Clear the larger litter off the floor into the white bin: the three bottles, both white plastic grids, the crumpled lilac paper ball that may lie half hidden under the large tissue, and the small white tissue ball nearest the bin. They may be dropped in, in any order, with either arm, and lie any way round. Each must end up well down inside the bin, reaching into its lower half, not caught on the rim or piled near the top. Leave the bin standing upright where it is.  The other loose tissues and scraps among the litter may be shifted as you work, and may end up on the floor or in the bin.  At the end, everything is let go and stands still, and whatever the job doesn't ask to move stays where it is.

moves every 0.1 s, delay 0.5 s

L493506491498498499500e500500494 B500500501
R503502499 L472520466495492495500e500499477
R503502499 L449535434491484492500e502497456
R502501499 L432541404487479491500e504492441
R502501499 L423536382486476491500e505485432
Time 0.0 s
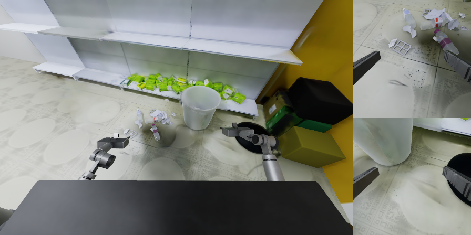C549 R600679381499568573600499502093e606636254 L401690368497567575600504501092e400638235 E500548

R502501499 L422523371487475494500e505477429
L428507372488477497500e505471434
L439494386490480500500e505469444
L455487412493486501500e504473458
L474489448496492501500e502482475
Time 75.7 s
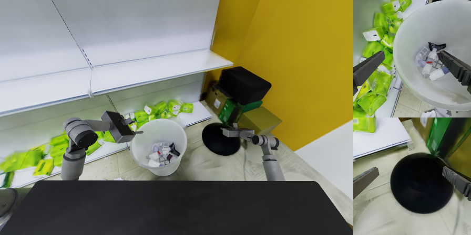C549 R598679379500569573600499501093e603636252 L444636350534576555564523427079e399631269 E500548

done
